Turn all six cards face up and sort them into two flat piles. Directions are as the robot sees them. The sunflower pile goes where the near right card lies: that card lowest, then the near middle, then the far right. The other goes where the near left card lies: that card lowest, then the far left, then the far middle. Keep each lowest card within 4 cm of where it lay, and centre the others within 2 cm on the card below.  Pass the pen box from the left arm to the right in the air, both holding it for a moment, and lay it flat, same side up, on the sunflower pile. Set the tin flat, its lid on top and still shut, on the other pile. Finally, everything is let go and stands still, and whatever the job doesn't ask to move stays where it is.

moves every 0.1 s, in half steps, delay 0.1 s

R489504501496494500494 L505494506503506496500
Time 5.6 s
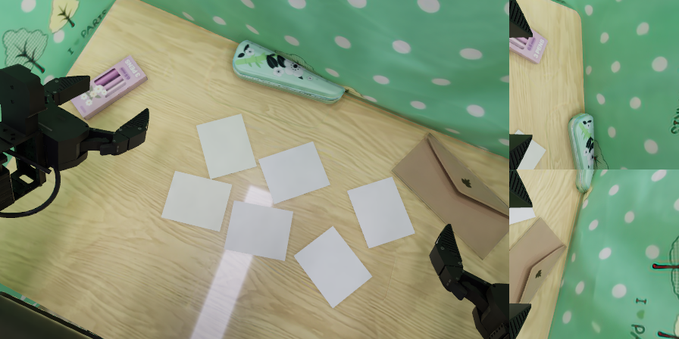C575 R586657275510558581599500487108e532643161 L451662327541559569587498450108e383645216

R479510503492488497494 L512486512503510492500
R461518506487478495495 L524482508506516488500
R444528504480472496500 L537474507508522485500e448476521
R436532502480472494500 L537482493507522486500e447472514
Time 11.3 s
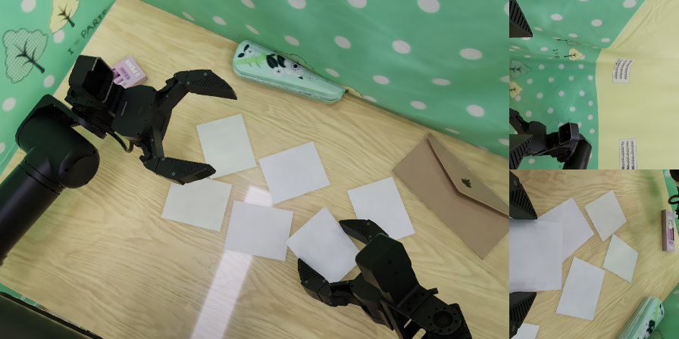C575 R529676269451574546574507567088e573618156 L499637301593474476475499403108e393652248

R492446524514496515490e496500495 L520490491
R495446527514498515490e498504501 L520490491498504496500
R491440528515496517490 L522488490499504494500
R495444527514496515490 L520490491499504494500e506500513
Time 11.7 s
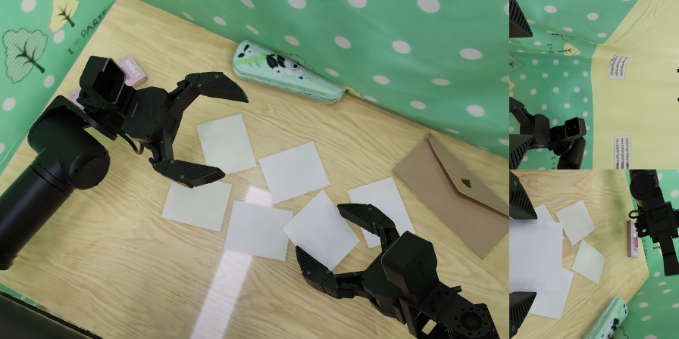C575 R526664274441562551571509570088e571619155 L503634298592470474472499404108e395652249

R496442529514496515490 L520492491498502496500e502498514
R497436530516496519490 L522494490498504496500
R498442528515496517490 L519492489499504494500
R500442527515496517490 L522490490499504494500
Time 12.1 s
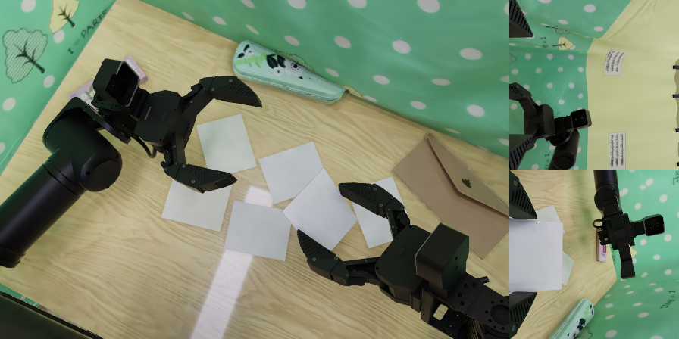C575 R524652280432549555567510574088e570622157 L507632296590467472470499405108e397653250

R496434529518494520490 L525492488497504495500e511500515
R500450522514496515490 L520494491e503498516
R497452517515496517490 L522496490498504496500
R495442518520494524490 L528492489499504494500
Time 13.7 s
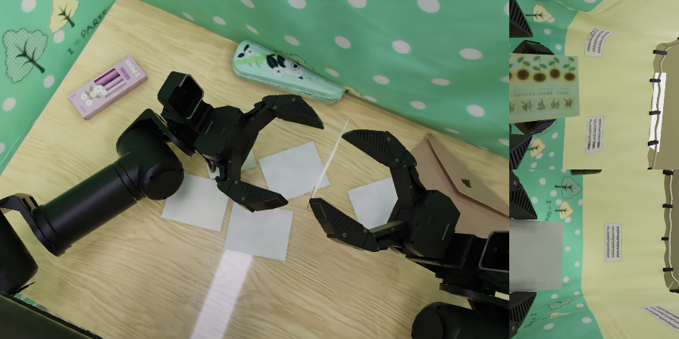C575 R523620288417463543545502589088e548645176 L524627287578450462456500410108e413653259

R499486503510496511490 L513506494e500494522
R498488505 L512508492
R498490501e517494494 L511504495500500500484
R499494498e519492493 L512502497500500500484
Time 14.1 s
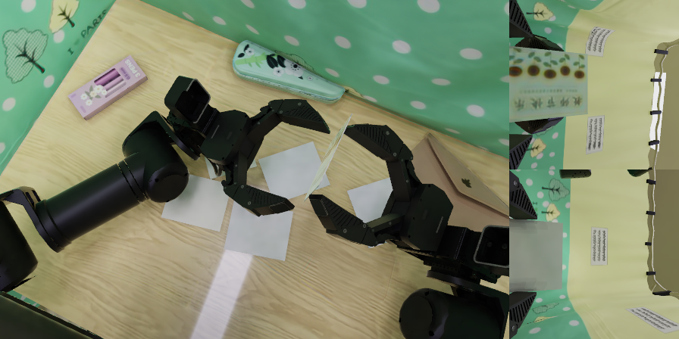C575 R523618289419455539544500590088e546647180 L526628286578450462456500410107e413652262

R496502497 L510502497502500499474e501494517
R497502499 L504500500502500499481e496492520
L502504499501500502489
L503502496501500502492
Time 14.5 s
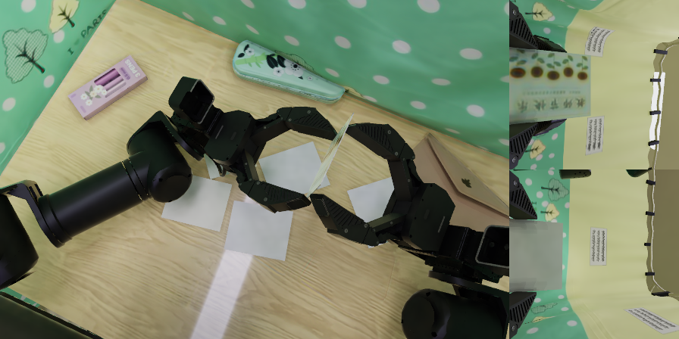C575 R523617288419455539544499590088e548646179 L527628286578449462456500410088e413651264

L501502497500500500492
L501502497500500500492
hold
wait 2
R499500498500500500521
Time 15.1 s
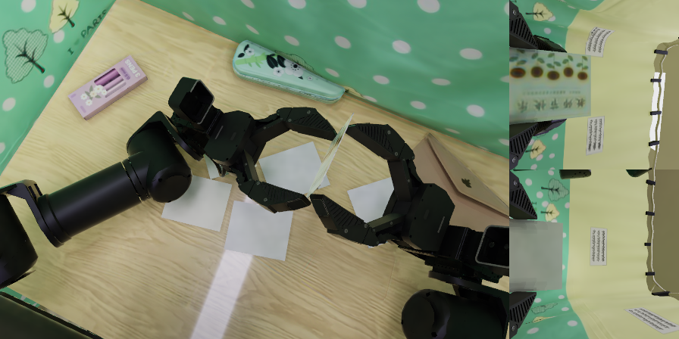C575 R523617288419455539543499590088e548646179 L527628286578449462456500410088e413651264

R501502497500500500521
R513502496498504496516 L501510497503500505490
R523500493496506491507 L501520497505500511490
R537498489492510484500 L501538488509500520490e462490523
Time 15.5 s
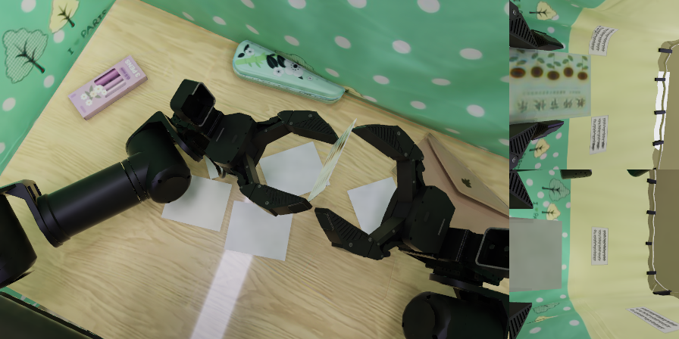C575 R524618288419457540544500590107e549645177 L527630285579452461456500410088e412651264

R546496485490514478500 L504550480513500527490e453488522
R548498484489514477500 L503558470513500527490
R544498486488512479500 L502556468511500523490
R531498490493510486500 L500542478508500516490
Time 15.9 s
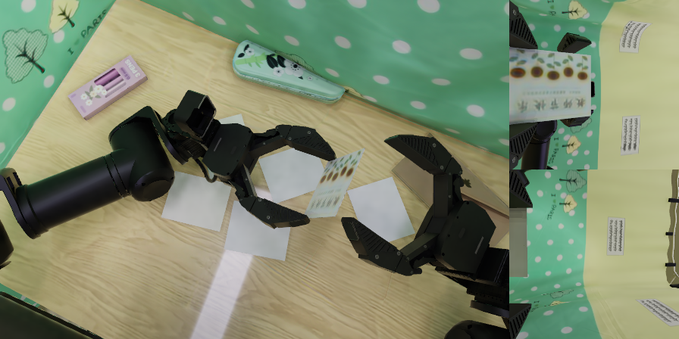C575 R532618285418472550552501586108e555640170 L529641280586471459457500410088e404649267

R527496492497508488500 L501540479508500516490
R531496492494508487500 L503554474510500522490
R527494492495506489500 L500544478508500516490
R524494491497502495500 L502544477508500516490
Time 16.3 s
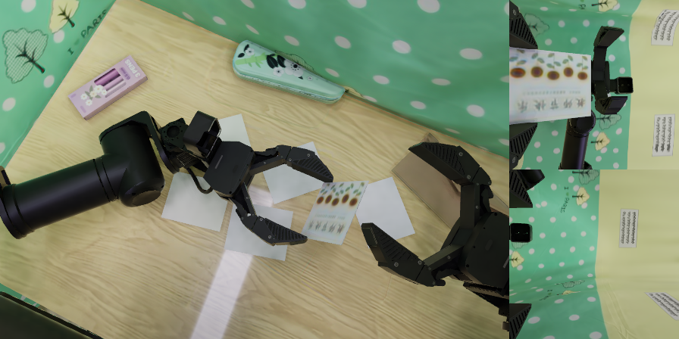C575 R537618284419482555556500583108e559636165 L529651275589486457457500410088e400648267

R525494492 L504556471509500523490
R522496496 L500542478506500517490
R521496497 L500542478508500516490
R524494495 L502558472511500523490
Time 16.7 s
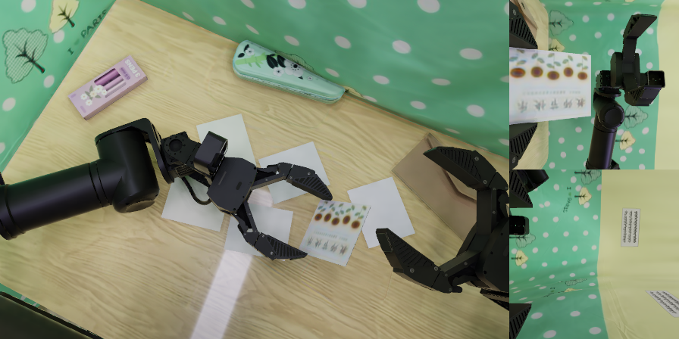C575 R541617282419483555556501583108e561634164 L530661270590501457457500410088e397647267

R519494498 L501538479508502516490
R515494499 L502530481508502516490
R516494497 L503546483511498523490e492498502
R518494496 L501544479513500527490e493496503
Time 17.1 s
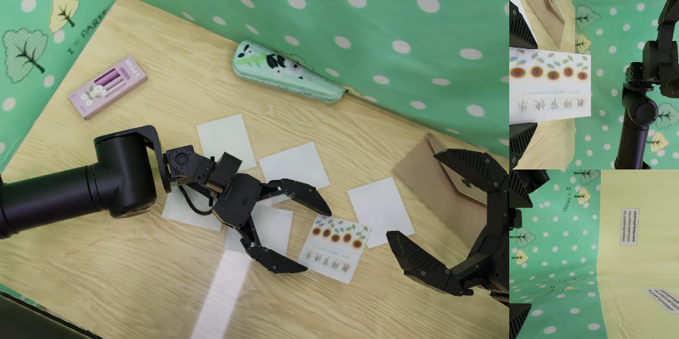C575 R544617282419483555556501583108e561634164 L531672265589518458457500410088e395647268

R518494496 L502538481513500527490
R516494497 L502530486515500526490
R517496499 L501526488513500527490
R517494499 L500518491513500527490
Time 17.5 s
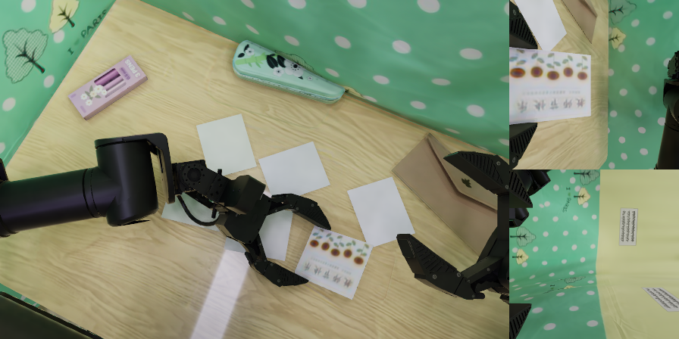C575 R546616281419483556556501583108e562633164 L531681262583540461458499409088e395646270

R516494497 L501514493514502524490
R511494499 L504508494514502524490
R507496501 L503508496515500526490
R504496500 L504504498515500526490
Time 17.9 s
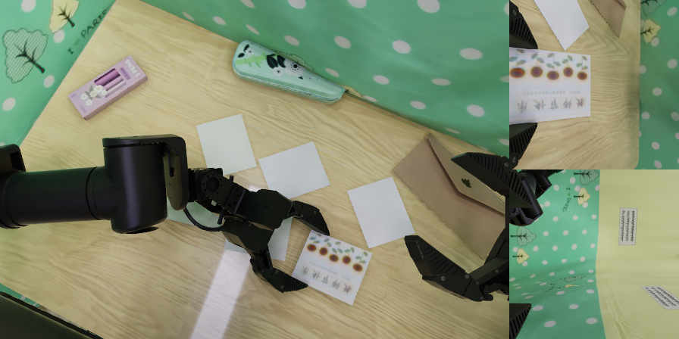C575 R548616280419483556556501583108e563633164 L531686261572560466458499409088e400645275

R504496500 L503506496513502527490
R504496500 L504504498514502524490
R504496500 L502504499514502524490
L502506499511500523490
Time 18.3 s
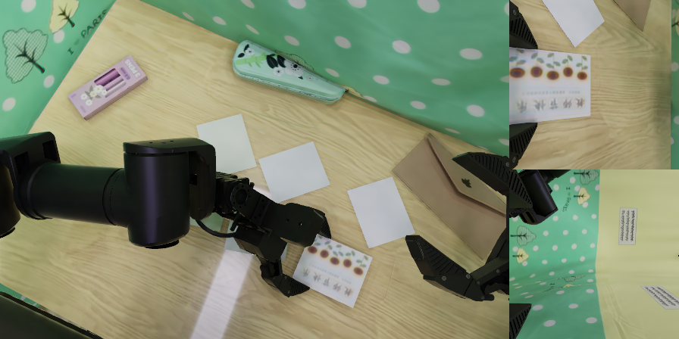C575 R548616280419483556556501583108e563633164 L530689260558576473458499409088e412643280

L503506501512500521490
L501506502508500512490
hold
L498502505
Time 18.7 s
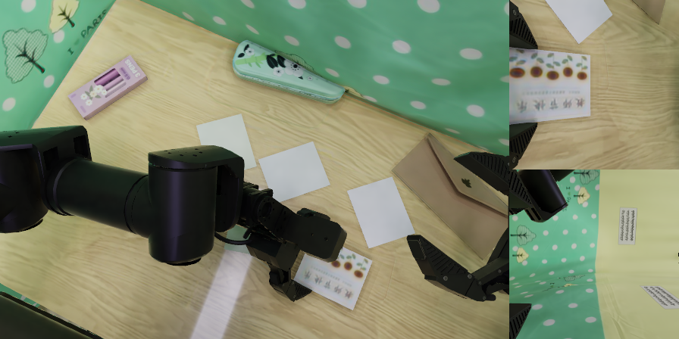C575 R549616281419483556557500582108e563633164 L531690259549584477458500409088e421641283

L500500504
L500500504
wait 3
L500508500
L500514500
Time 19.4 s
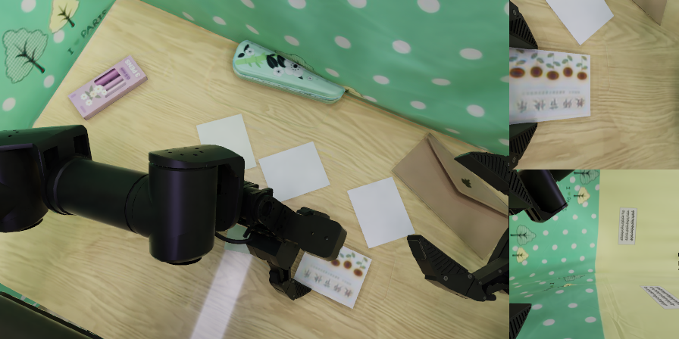C575 R549616281419483556557500582108e563633164 L531690260549584478458500409088e421641283

L499514498
L499512498
L499506498497500499515
L499502498497500499515
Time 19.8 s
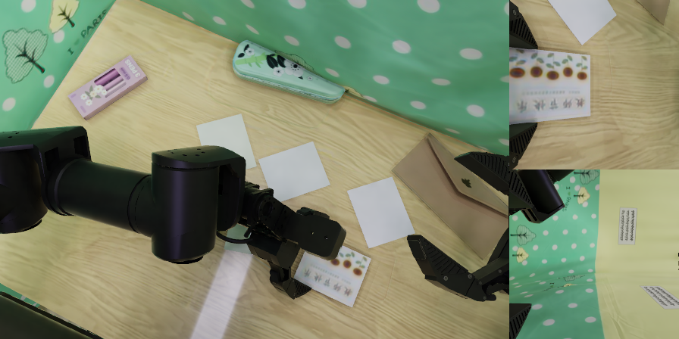C575 R549616281419483556557500582108e563633164 L531692260549584478458500409088e421641283

L496496500500500500512
L493490499500502500506
L494482501500500500500
L495476503
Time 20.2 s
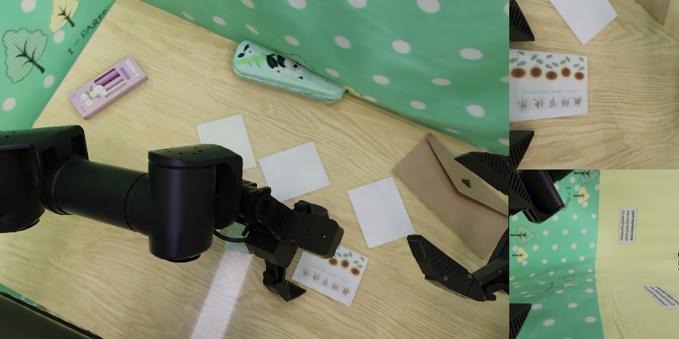C575 R549616281419483556557500582108e563633164 L530691261549584478458500409102e420641283

L486468507501496502500e498490514
L477466511499494503500
L469470524501494502500
L462478523501494502500
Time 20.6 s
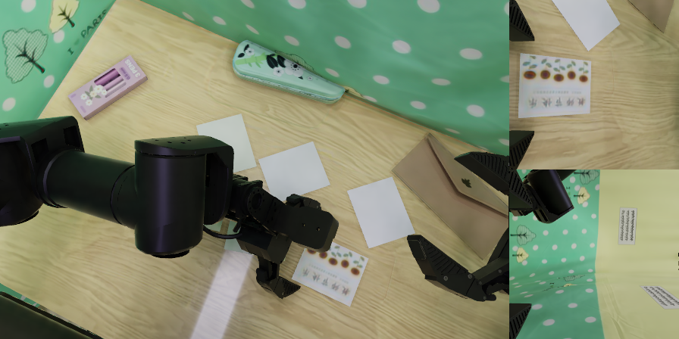C575 R549616281419483556557500582108e563633164 L526686263548585479462499408102e419640285

L459486522502494504500
L460492519502494504500
L462496518499494503500
L464498517499494503500
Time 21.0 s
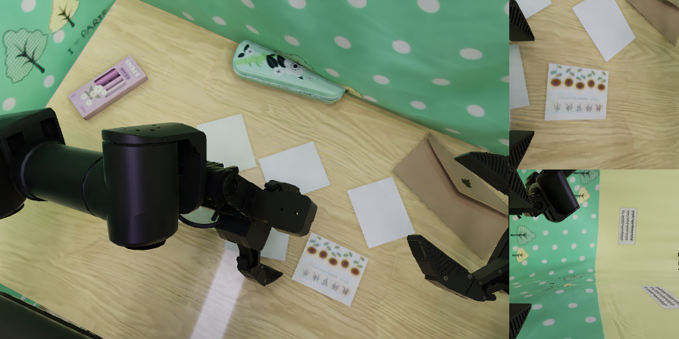C575 R549616281419483556557500582108e563633164 L518684268547587483466500406102e413639286

L468502516499494503500
L471502509499494503500
L475504508500494504500
L481502507502494504500e485488511
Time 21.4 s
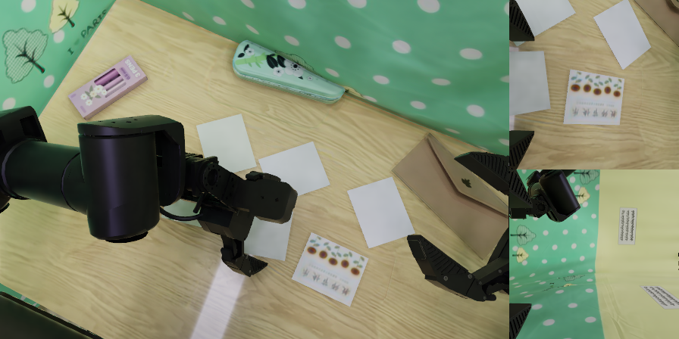C575 R549616281419483556557500582108e563633164 L511684272545588485471499404102e408638286

L485502510502494504500
L487500519504492503500
L489502514502492504500
L490504511502492504500
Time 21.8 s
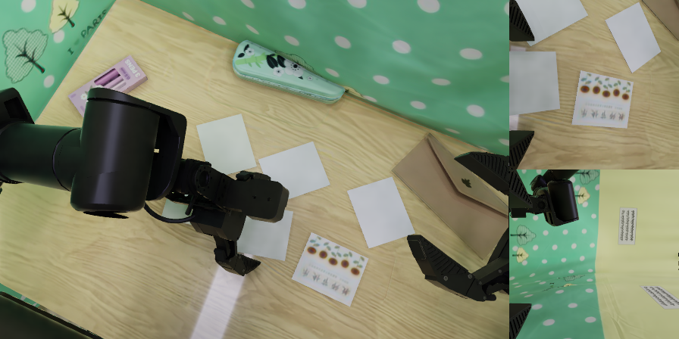C575 R549616281419483556557500582108e563633164 L508685272544589488475499403102e406635290

L492504515502492504500
L491506509502494504500
L493508508501494502500
L494510505499494503500
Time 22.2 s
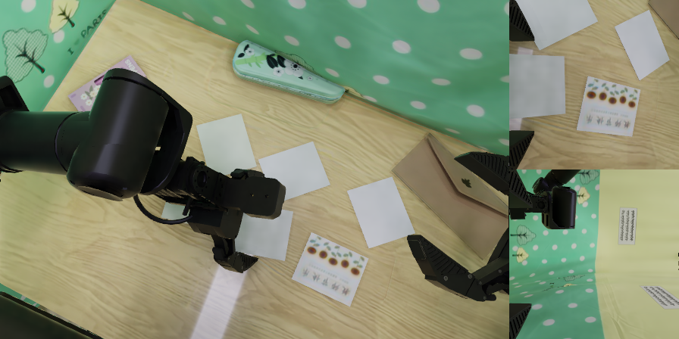C575 R549616281419483556557500582108e563633164 L506686275542590491480500402102e406633292

L494506501e498494505
hold
hold
hold
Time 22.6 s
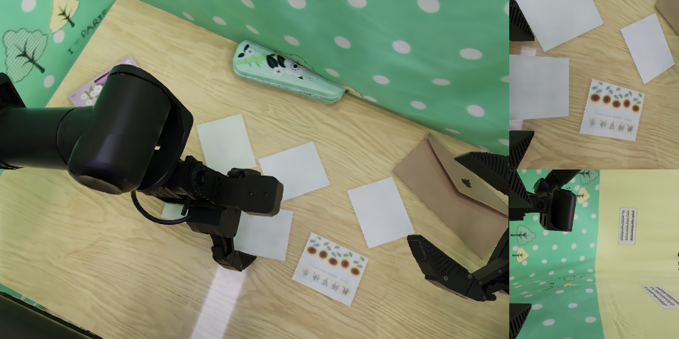C575 R549616281419483556557500582108e563633164 L505687275541591491482499402102e405632292

hold
L507520497
L514538491
L511540490
L510532493e503484516
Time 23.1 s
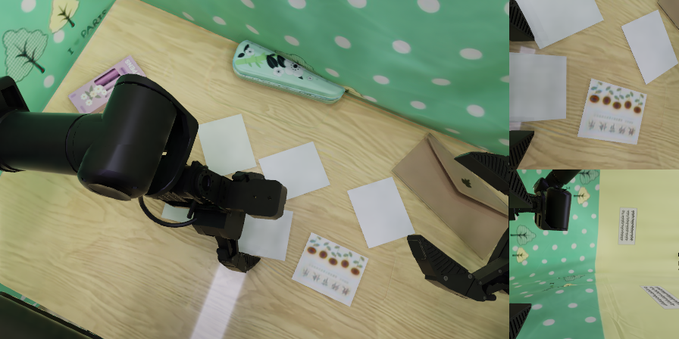C575 R549616281419483556557500582108e563633164 L507691274542591492482499402102e405632292

L509520496e503478521
L502516504
L501506502500500500489
L500500500500500500489
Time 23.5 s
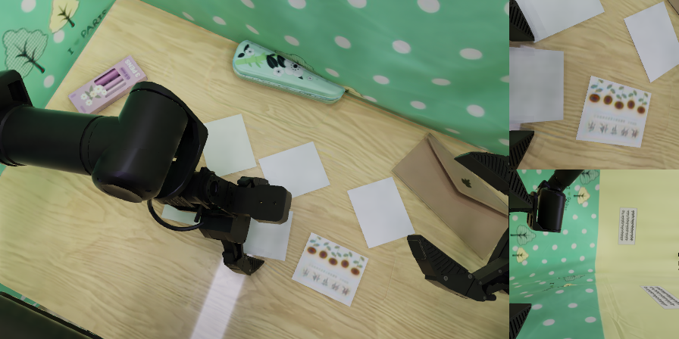C575 R549616281419483556557500582108e563633164 L509695274542591491482499402101e406630295

L501496502502500499481e501480517
L499496498500500500485e501478520
R496508500501500502500 L495500503501500502488
R491518500 L494502501499500503492
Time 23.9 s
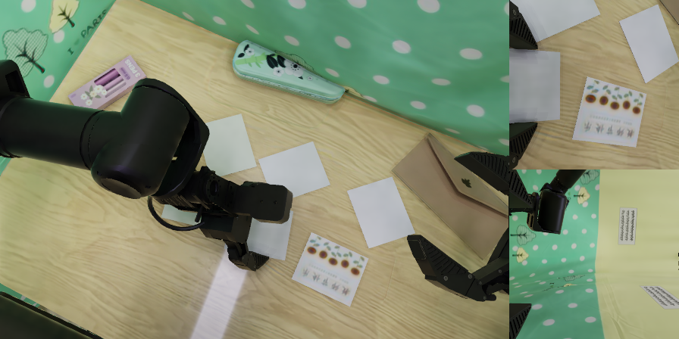C575 R549616280419483556557500582108e563633164 L510694274543590492482499402088e406627297

R485526501502498504500 L495490498497502495492
R483526501503496505500 L497480499497502488492e462474514
R481526502503496507500 L500458500493504477490e439466511
R482526504503496505500 L502440499490506469490
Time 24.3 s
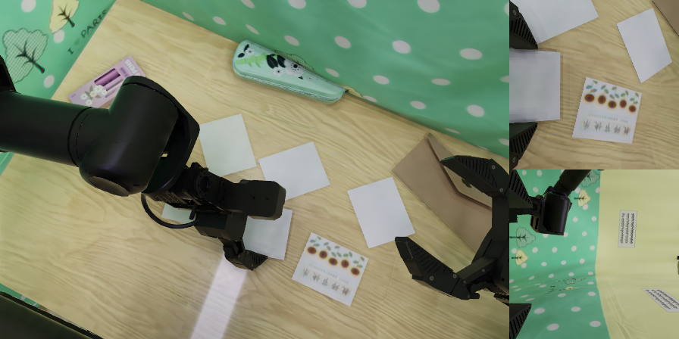C575 R546620280418480554555500583108e560635165 L510691274549587489481498402088e401624298

R482524504503498505500 L500432504491504471490
R482520504503498505500 L503428501492504475490
R486516502 L504438505494502478490
R487514504502498504500 L508438507494502478490
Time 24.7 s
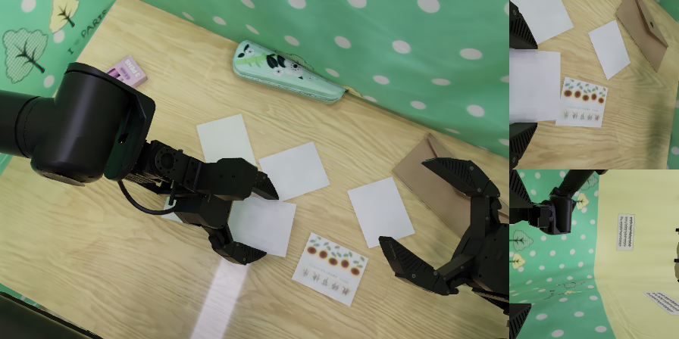C575 R543624281418477552554500584108e557638168 L510677274564575482477496403088e387618297

R484516503502496504500 L509434509494504478490
R484516503 L507434510494502478490
R485514505502498504500 L511432513494502478490e471496485
R485514505503498505500 L511430513493504477490e475500485
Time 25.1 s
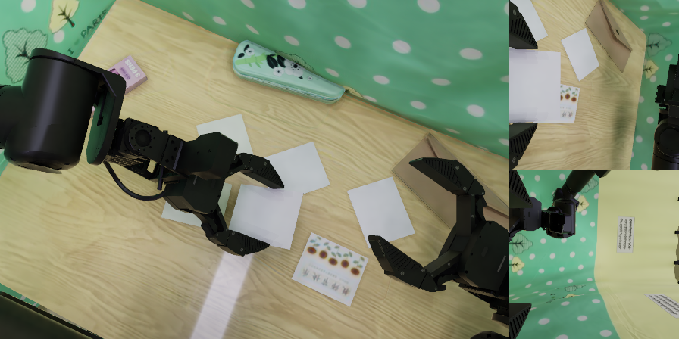C575 R540627282417475550552500585108e555640169 L512664276574563477475495403088e380615296

R483514506 L513432514493502477490
R482514504502498504500 L513438518491502477490
R480514505503496505500 L516434519491502476490
R483512506 L511452519493500481490
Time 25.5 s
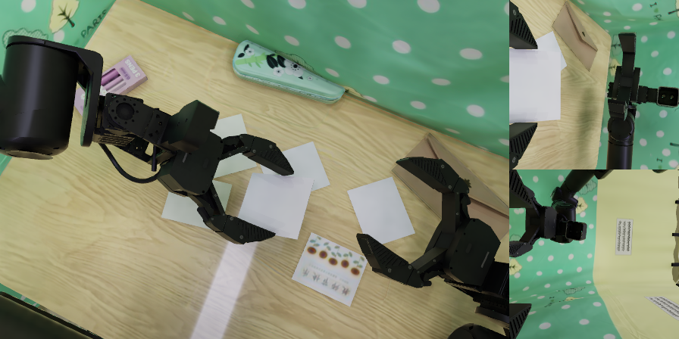C575 R537630282417471549551500586108e553642171 L515649279583547472471494405088e376615293

R481512507502498504500 L512454516493502477490
R477514507503496505500 L518448518490504469490
R471516509503496505500e495506513 L517454521489502468490
R472514511503496505500e498504514 L518460518489502468490
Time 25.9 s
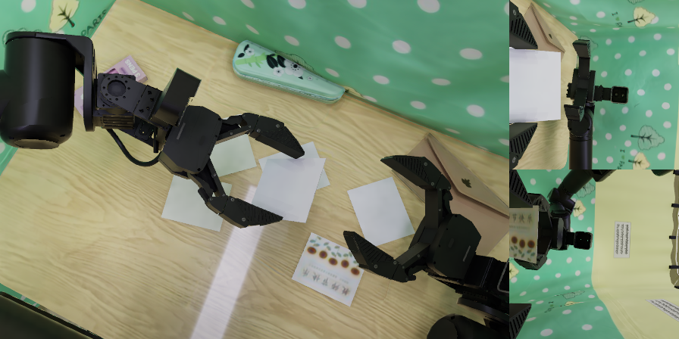C575 R533633284417468546549500587108e551644174 L518638282590528467467495406088e376617292

R473512508503496505500 L516468515487504468490
R474508510503496505500 L515474513487504468490
R476506509503496505500 L514482511487504468490e532556474
R477504509503496505500 L513484509489504468490e539560470
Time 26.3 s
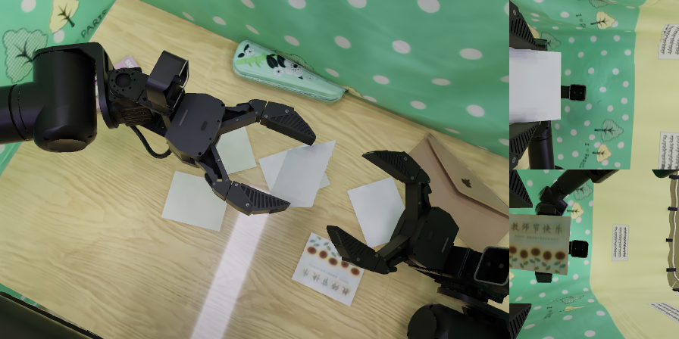C575 R528635286417464544547500588108e549645177 L521630284593503462462496407088e380624289

R481504507503496505500 L511488510487502468490
R483502506503496505500e506502513 L510490511487502468490
R486498507503498505500e511498508 L511492508487502468490
R485498505502496504500 L511494508487502468490
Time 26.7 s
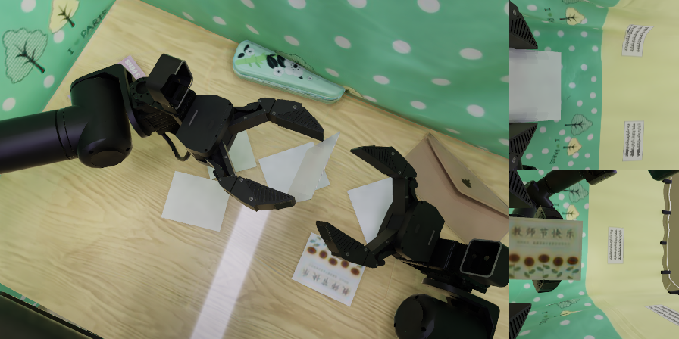C575 R525635287418460541545500589108e548646180 L523627285589477460458499409088e390635283

R485500505 L510496506489502472490
R487502506 L510496506491502477490
R487506506 L512496506494500487490
R487506506 L513498505
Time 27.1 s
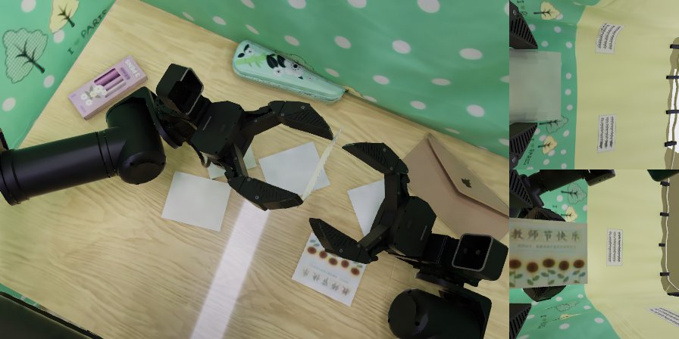C575 R523635288418459539543499590108e549646181 L525625286582459459456501410088e401642279

R487502506500500500484e507498501 L506498504
R487500506500500500484e509496500 L504498503
R490502503500500500474
R494502501498500501481 L501496502
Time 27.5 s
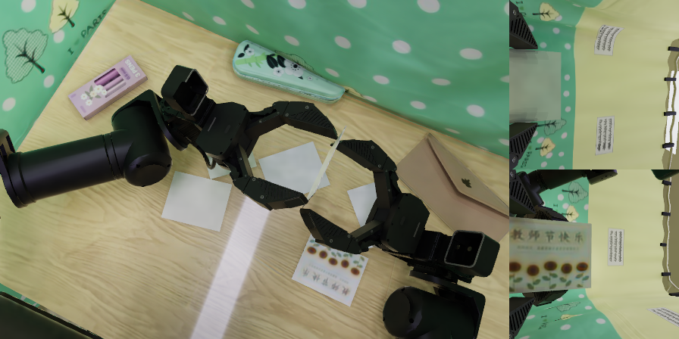C575 R521635289418459539544499590094e549646181 L526625286582458460456500410088e402643278

R496502502498500501489
R496502502498500501491
R496502502498500501491
R496502502498500501491
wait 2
